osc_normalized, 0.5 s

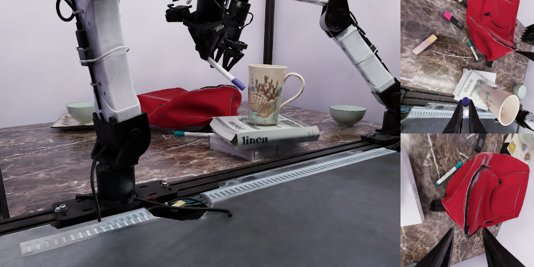R 343 -37 195, 31 16 -94, 92 19 34, 49. L 134 139 243, 46 -18 -87, 32 -88 35, 11. Camera -552 563 269, 83 -49 -25, -51 -86 -1

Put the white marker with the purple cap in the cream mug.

[0.000, 0.000, 0.000, 0.000, 0.000, 0.000, -0.07, -0.038, -0.273, 0.403, 0.142, -0.457, -0.312, 0.86]
